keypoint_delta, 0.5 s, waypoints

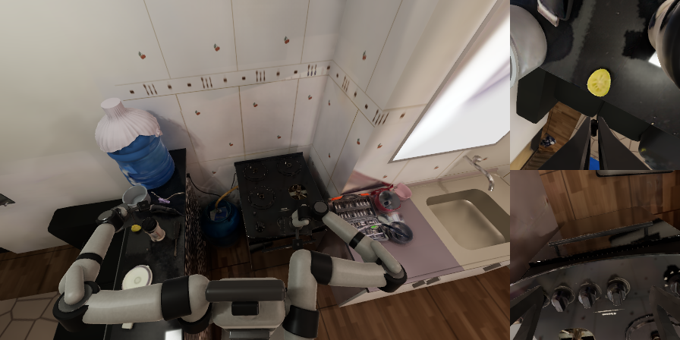R 160 985 420, 5 100 1, -100 5 4, 89. L -583 891 446, -17 95 26, 50 31 -81, 6. Camera 1159, -2 77 63, 100 3 0

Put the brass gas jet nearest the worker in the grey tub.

R497500499500500500500500500 L490504555484492520489492509
